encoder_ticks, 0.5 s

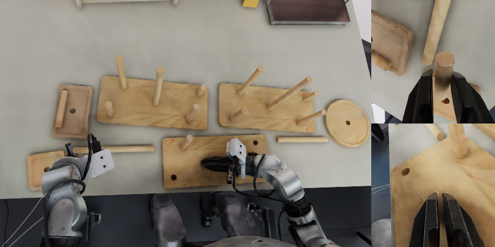R joints -19 -16 22 -14 16 49 51, 223 40 24, 8 91 -40, 89 -25 -37, 4. L joints 25 82 22 -11 5 21 -58, 222 365 51, 35 14 -93, -87 -30 -38, 14. Camera 146 204 704, 26 -15 -95, 0 -99 16
1829,1868,2293,1890,2230,2610,2629,4,2335,2978,2295,1924,2100,2288,1385,14

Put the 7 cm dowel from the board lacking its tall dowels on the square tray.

1831,1867,2292,1896,2232,2607,2632,4,2328,3026,2224,1984,2189,2294,1448,0
